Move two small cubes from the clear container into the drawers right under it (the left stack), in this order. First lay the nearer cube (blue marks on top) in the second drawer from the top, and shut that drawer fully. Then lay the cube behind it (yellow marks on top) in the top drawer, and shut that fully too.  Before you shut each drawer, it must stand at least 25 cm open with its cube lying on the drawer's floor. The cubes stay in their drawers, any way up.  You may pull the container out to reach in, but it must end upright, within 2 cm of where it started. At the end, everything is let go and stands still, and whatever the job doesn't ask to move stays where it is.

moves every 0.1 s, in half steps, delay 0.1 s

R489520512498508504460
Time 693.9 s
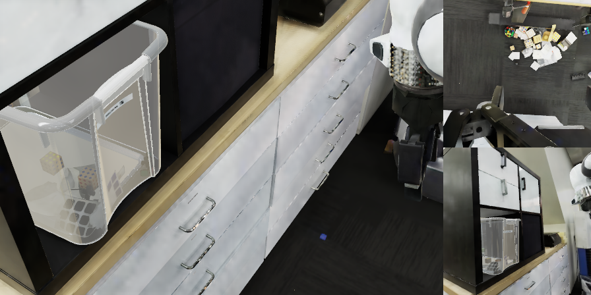C543 R570637379517597484452494413088e637545303

R476540523496516507460
R456578544495530513460
R439608562492542519460
R427630576489552521460
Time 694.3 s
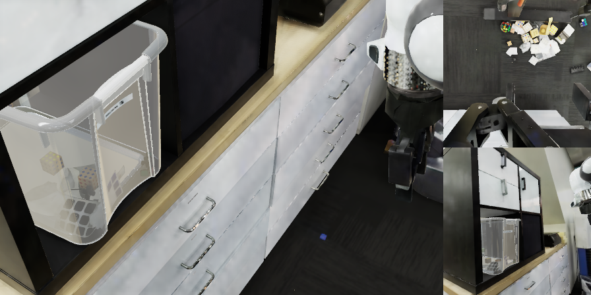C543 R567643382511598482446491417060e634545307

R421642587486558522470
R420646593486564522479
R417646598488566523489
R414642604488566523500
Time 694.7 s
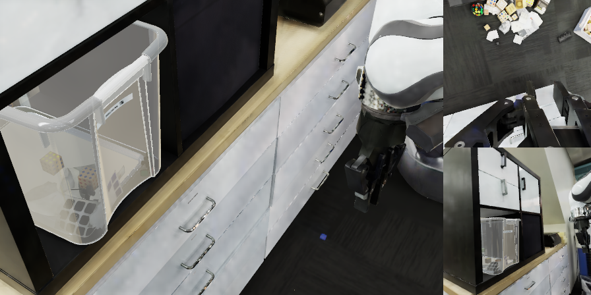C543 R555663392492597475427478436026e620546319

R413640605488564523500
R414642608489564524500
R415644611488562526500
R413646610490562527500
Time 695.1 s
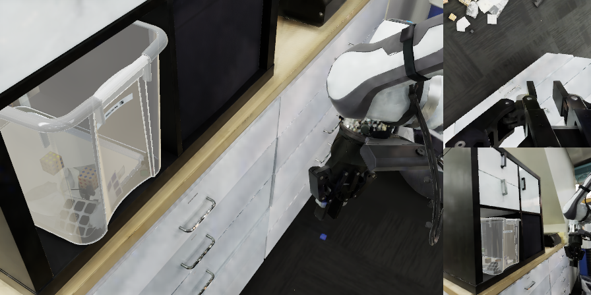C543 R543683403471592475413464467025e604553333

R411648609490560527500
R410648611490560527500
R409648610490560527500
R408648611490560527500
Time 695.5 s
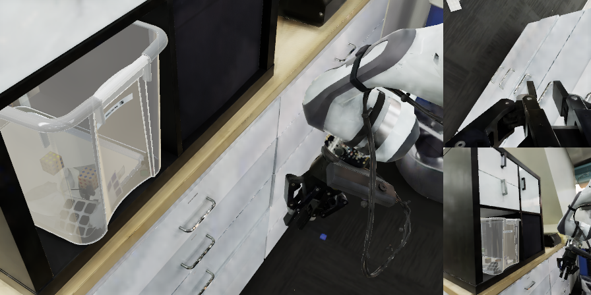C543 R532704416452586482413451499025e590566348

R408648611492560527500
R410644611492556527500
R411642609493554526500
R424620598495546522500
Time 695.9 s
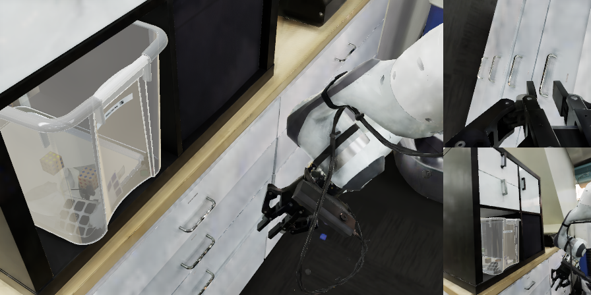C543 R520725428438578493423442527025e583584361

R434600587499538518500
R455562567502526513500
R471530550504516509500
R482508538504508505500
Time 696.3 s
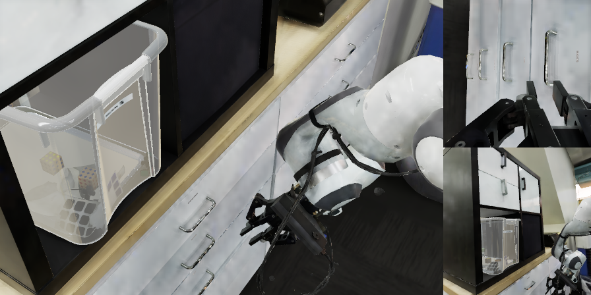C543 R513740436432574501434438542025e580600368

R488496530504506505500
R492492523504504505500
R494496519503504504500
R497498514
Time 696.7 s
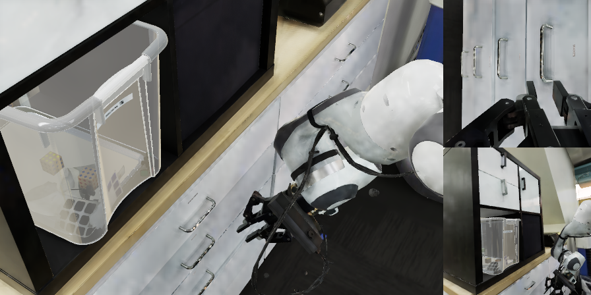C543 R511740439431572503435437542025e580602369

R498502508
R498504504
R498504499
hold
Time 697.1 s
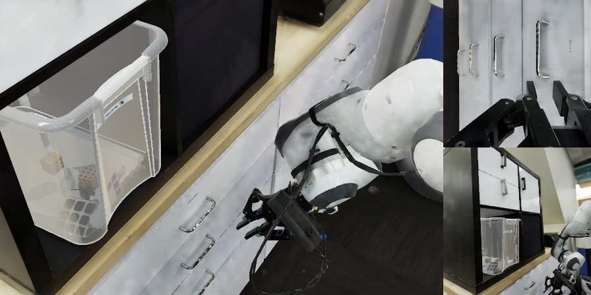C543 R511740441430572505437436543025e581603370

hold
hold
hold
R477514492
R451530485
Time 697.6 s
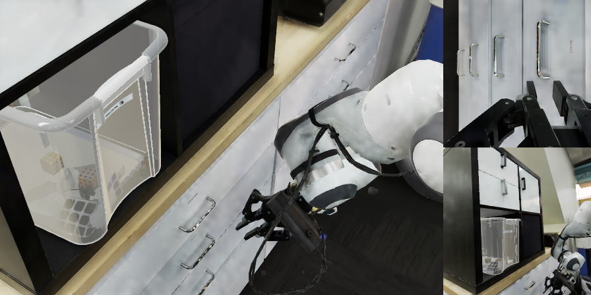C543 R510740440430572505436435542025e580604370

R439540483
R427552479
R425556480
R429552484
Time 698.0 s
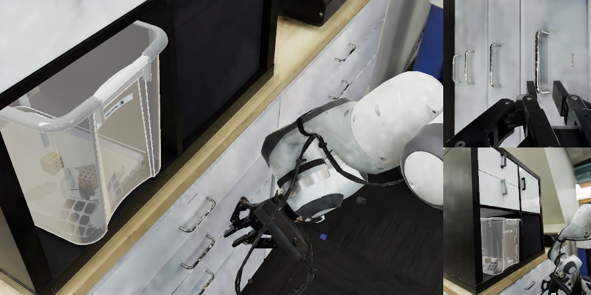C543 R502744437430571504437435542025e578609370

R447540492
R456536501499504497500
R464532508
R467530510
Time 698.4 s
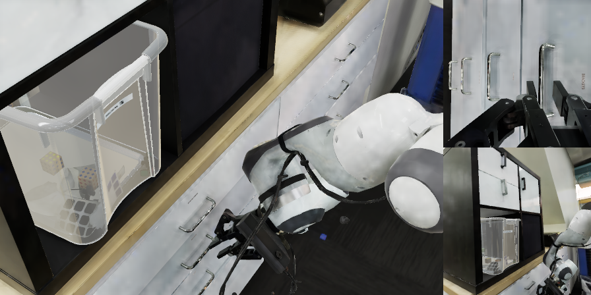C543 R495750435430571504436435541025e574616368

R469530506
R473528504
R476524503
R477520501
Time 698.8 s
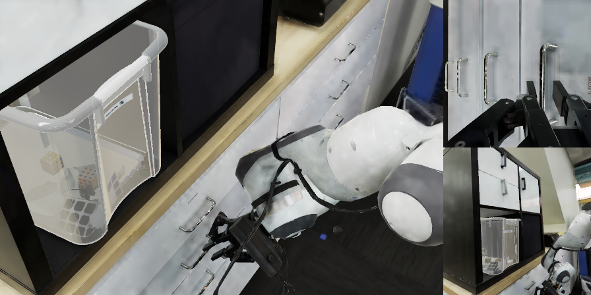C543 R491754436430571505437435542025e573621368

R478520502
R479518500
R482516499
R487514500
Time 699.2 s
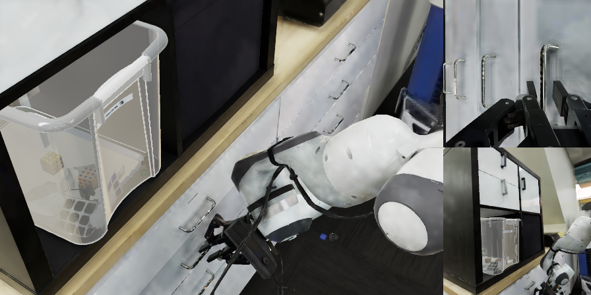C543 R489756437429571506438434542025e572625367

R490510497
R492506498
R495504497
R496504495
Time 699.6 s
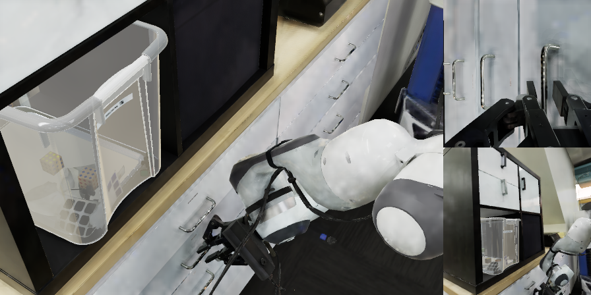C543 R488757437429570506438434542025e572626367

R496504495
R497506494
R499504497
hold
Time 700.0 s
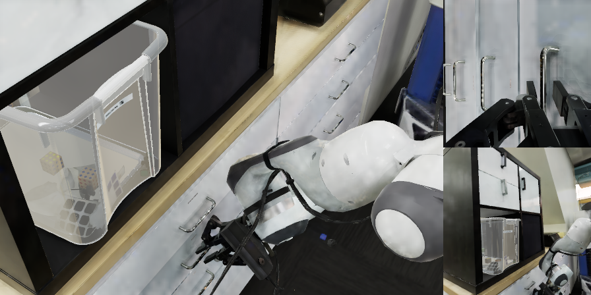C543 R487757436430571505437435543025e571627367

hold
hold
hold
R500500500500500500476
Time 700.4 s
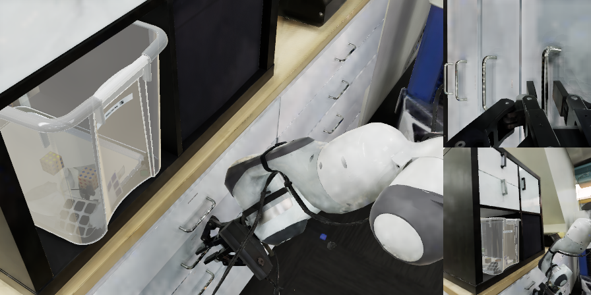C543 R488757436431572505436436543025e570627366

R501500498500500500476
R513500489498500499479
R528500479496500498489
R562502456495500493493
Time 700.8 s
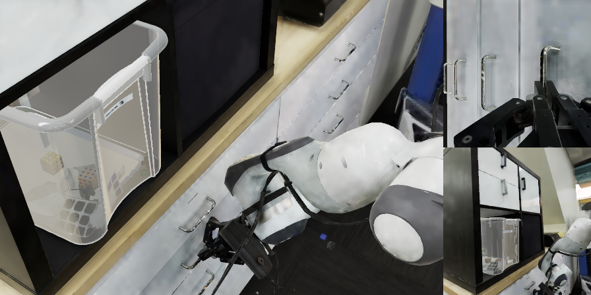C543 R487757437431572505436436542008e571627366

R594502435492500489493
R635502407490500485493
R667502386487500482493
R689502370486500479493
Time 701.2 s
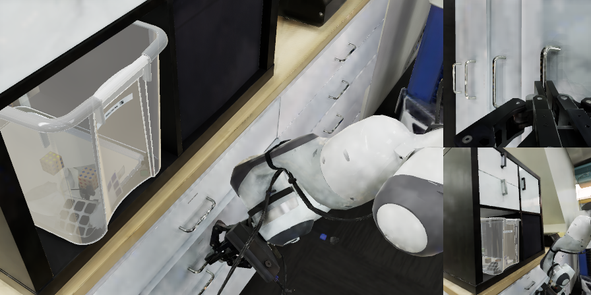C543 R493757433433574504435438544008e571621366

R703502360485500478493
R710502357483500477493
R711502355483500477493
R702502359485500478493
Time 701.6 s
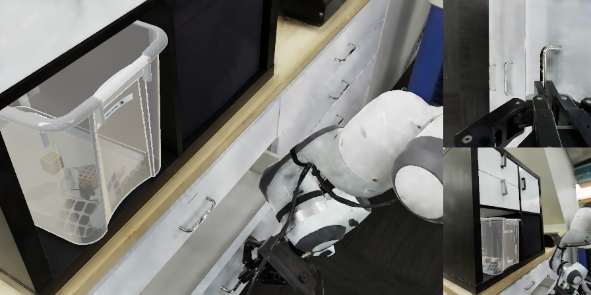C543 R514757419439579500430447547008e575608367

R691502367486500479493
R665502385489498483493
R640502401492498486493
R601502427494500490493
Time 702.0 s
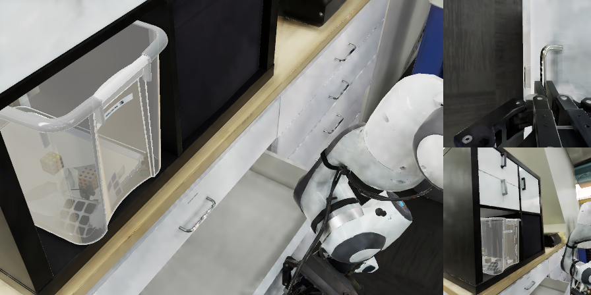C543 R535757405446584495426456550008e579598367

R568502450497500494493
R543502467499500497519
R529502475500500500519
R538480480500500500519
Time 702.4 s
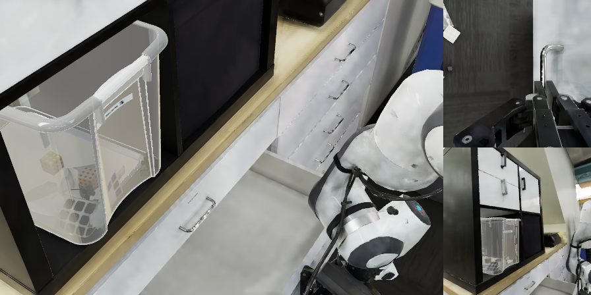C543 R543758400449586493424460551013e581595367

R543454484502500501509
R541402491503500504500
R546356491504498505500
R527314487506498510513
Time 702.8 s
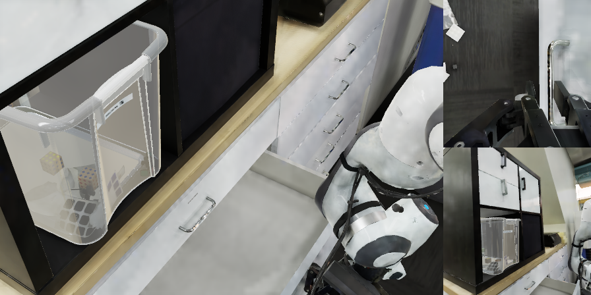C543 R547755400450587493424461552027e582591365

R501286482507498513513
R476274473505498516510
R464272467503496515500
R450280462503496515500
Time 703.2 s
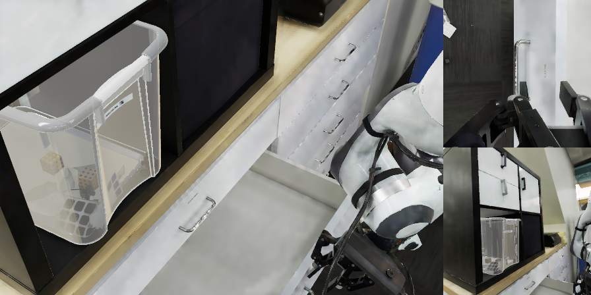C543 R547730403447585497426455550040e590573356

R441288459503496515500
R429300459504496514500
R422308463502496513500
R418316467503496511500
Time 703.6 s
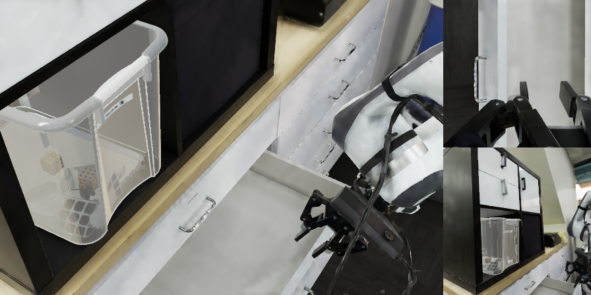C543 R537701403442581500429449548040e599557341

R415324472503498511500
R413330476504498509500
R413334480506498510500
R409336487506498510500
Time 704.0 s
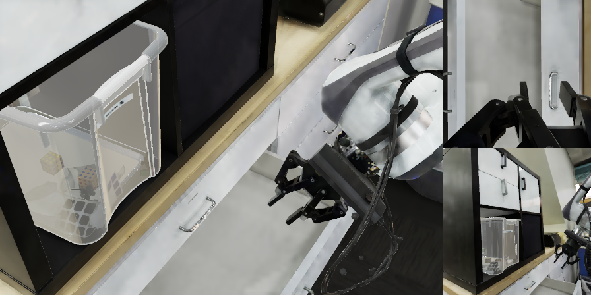C543 R522676403437578501431444546040e606550328

R406336492506498510500
R405338494506498510500
R403340495506498510500
R403342495504498509500
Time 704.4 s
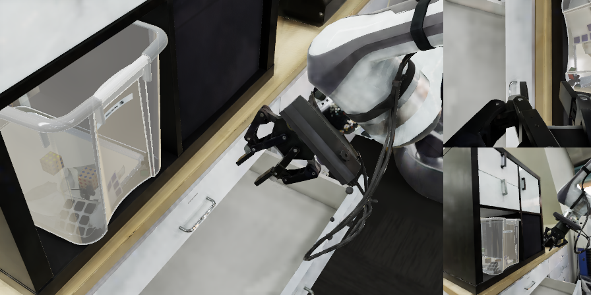C543 R508652404433574504434439544040e611547321

R401342494504498509500
R401342494504498509500
R399344493504496509500
R404350493502496508500
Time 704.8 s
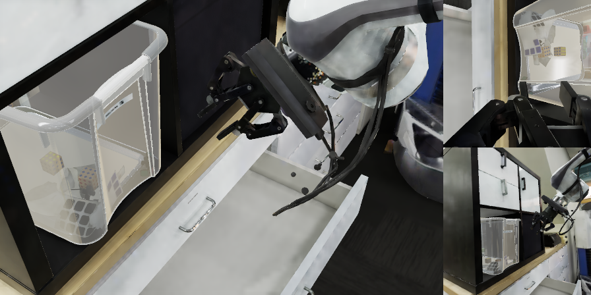C543 R493628405430571508438433541040e612546318

R405356494502494508500
R420382496501496507500
R430408499500496504500
R452450497
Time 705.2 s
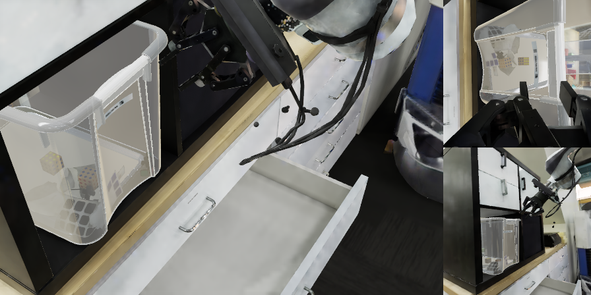C543 R481606405426566510442429539040e611547318

R468480496496496498500
R482498495496494498500
R489504492497494496500
R491502491497494496500
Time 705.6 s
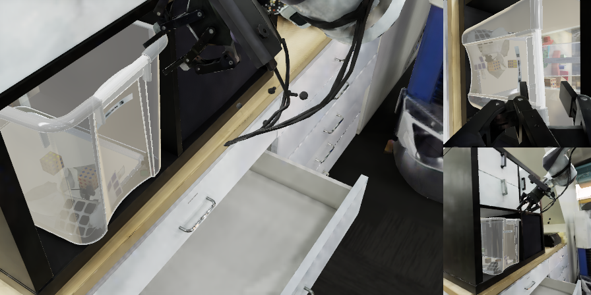C543 R477602406425565510442428539040e609547319

R494500490497494496500
R496498491
R498498495
hold
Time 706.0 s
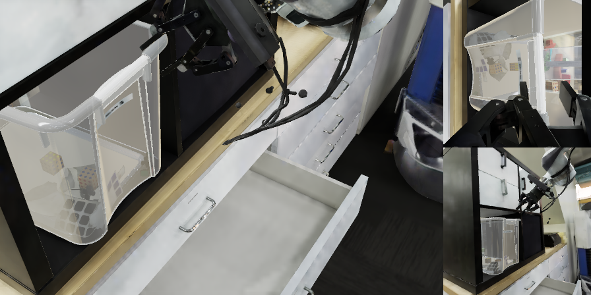C543 R476602405426566508441429538040e609547320

hold
hold
hold
hold
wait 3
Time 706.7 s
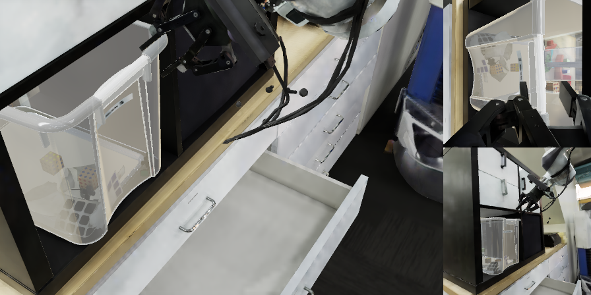C543 R476602405426567507440430538040e608547320

hold
R477518508500496500500
R458534518500492500500
R443546526500490500500
R446542528501490503500
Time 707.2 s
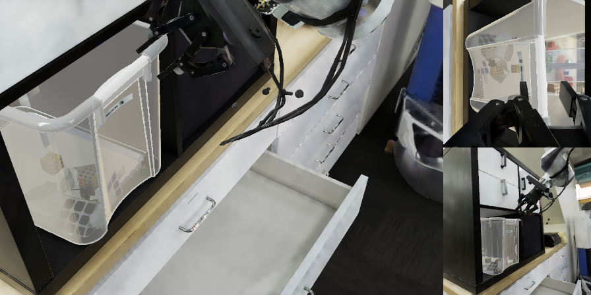C543 R474604405426567506439430538040e607548321

R447536522503490504500
R452528513502492505500
R457518504502492505500
R462514502502494505500
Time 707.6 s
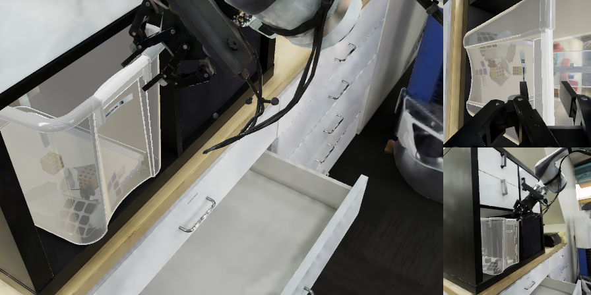C543 R467611408427568503437431536040e600551327

R468510501503494506500
R472508501503494506500
R472506501503496506500
R475506500503496506500
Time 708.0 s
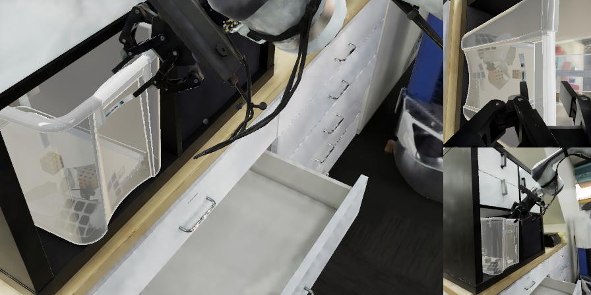C543 R464613408427569502436431535040e598553329

R473508499503496506500
R475506500503496506500
R479502500503498506500
R484498500503498506500
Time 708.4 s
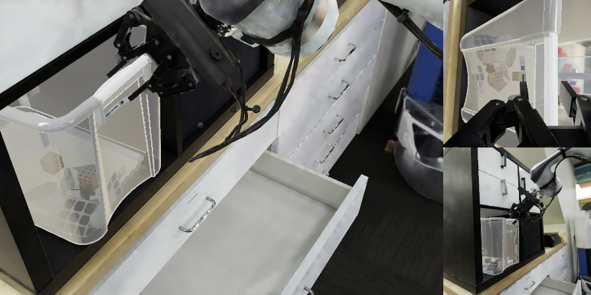C543 R462615408427569501436432535040e596554330

R487496500503498506500
R489494499503498506500
R489494499503498506500
R491496500502500505500
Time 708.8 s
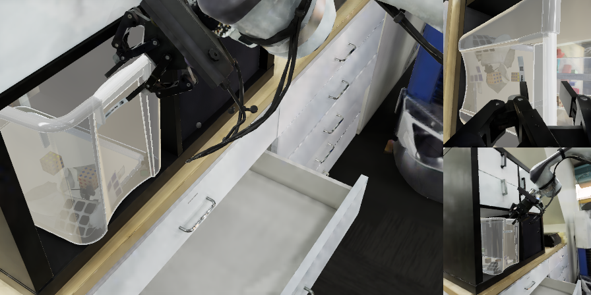C543 R461615408427568501436431534040e596554331

R493498501
R495500502
hold
hold
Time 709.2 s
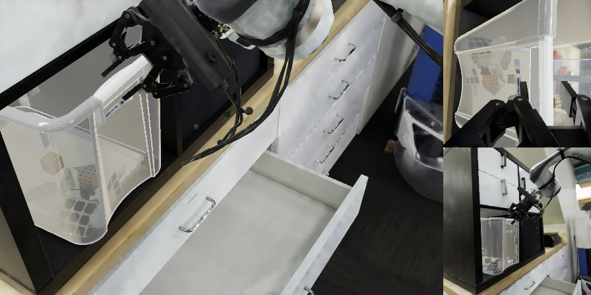C543 R460615408425566501438429534040e595554331

hold
hold
hold
hold
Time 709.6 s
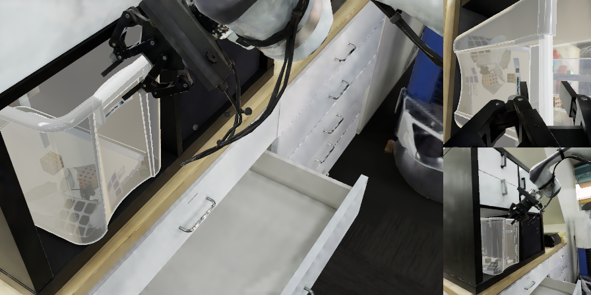C543 R460615409425566501438429534040e595554331

hold
hold
R501500498500500500460
R502500496500500500460
R502500496500500500464
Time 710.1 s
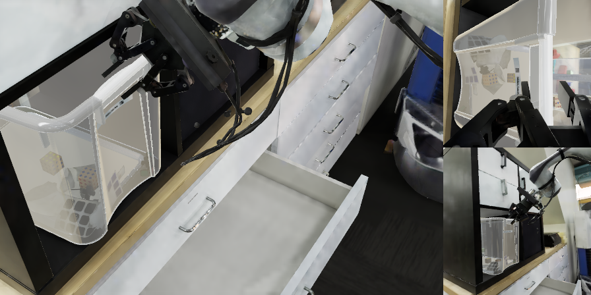C543 R460615409425566501438429534032e595554331

R504500497500500500474
R515500490500500500484
R527500480500500500484
R549500465499502497484
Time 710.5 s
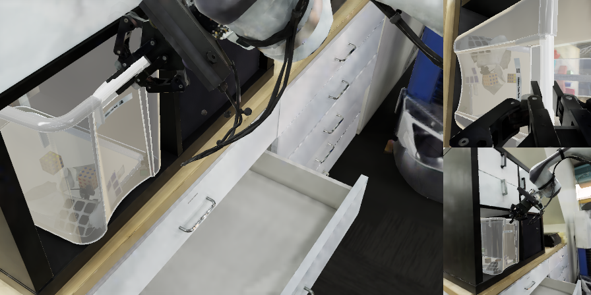C543 R460615409425566501438429534016e595554330

R570500447
R595500429
R614500416498504495490
R625498408498504495490
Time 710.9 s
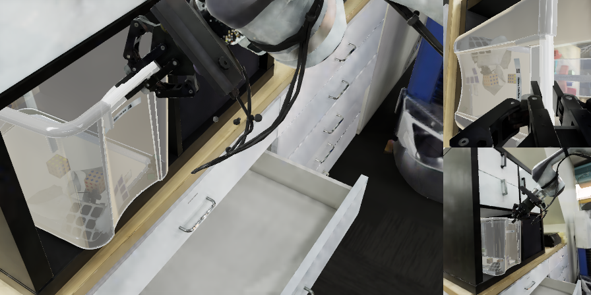C543 R465615405425566502438429535016e600552327

R630498402498504495490
R632498403
R632498403500504496490
R622502409500504496490
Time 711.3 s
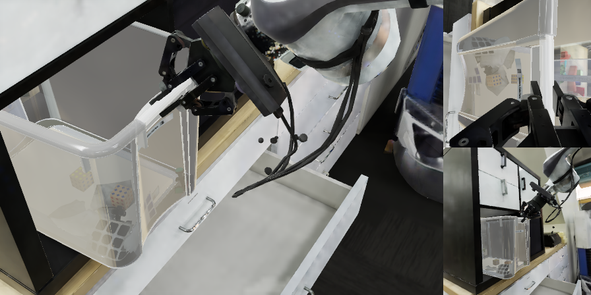C543 R479615395426568502438431537016e611547317

R614504416498504495490
R598512428497504494490
R583520438496504491490
R574530447494502490490
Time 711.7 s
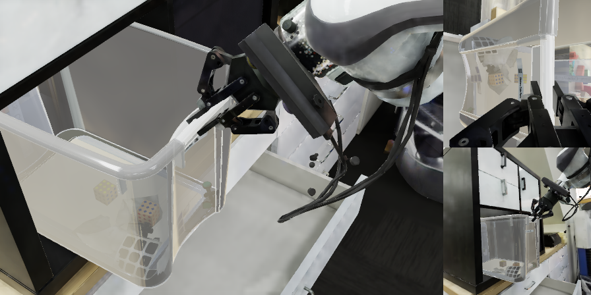C543 R491615386428569503437432537016e622544307

R568540450492502486490
R564544453491502484490
R561546455491502484490
R553542461491500484490
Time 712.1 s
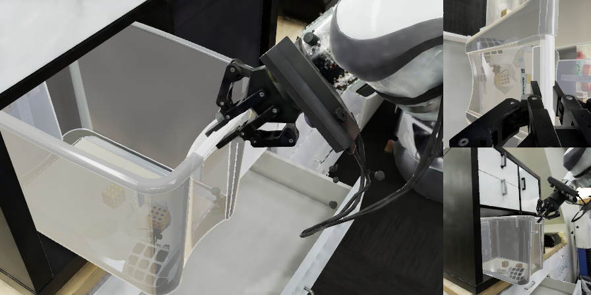C543 R497617382429570503436433538017e626544303

R547542464491500484490
R540540469490500485490
R536538472492500486490
R535538473492500486490
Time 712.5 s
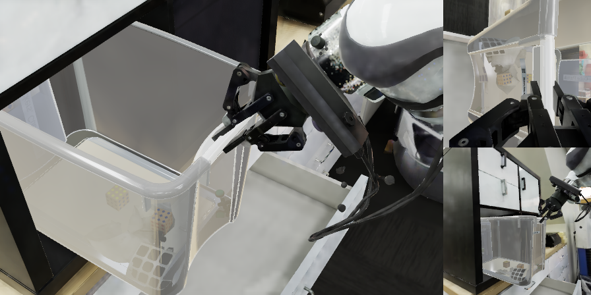C543 R499618381429571503436434539017e628544302

R535538473492500486490
R531534476493500487490
R523526483494500490490
R509516491498500495490
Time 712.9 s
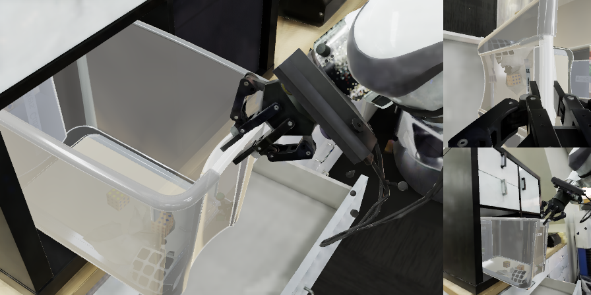C543 R503621378433574501433438541019e629545300

R501506498
R494500503
R493498505
R493498505
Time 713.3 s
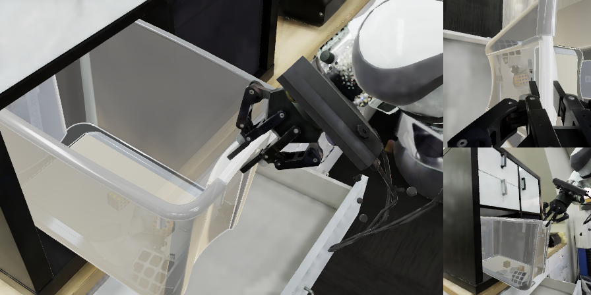C543 R504623376434575500432440541020e630545299

R493498505
R493498505
R493498505
R493498505
R493498505
R493498505
R493498505500502500514
R493498505500504500508
